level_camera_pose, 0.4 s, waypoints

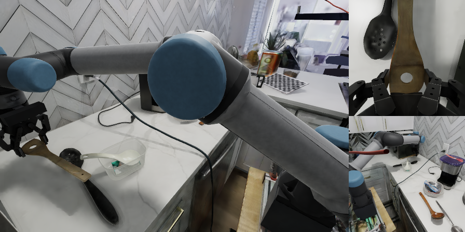R -444 377 414, 0 100 0, -46 0 -89, 56. Camera 472, 2 52 86, 100 -3 0
R389594354500600500454500411056

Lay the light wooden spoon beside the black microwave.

R382606351500600500446500416017
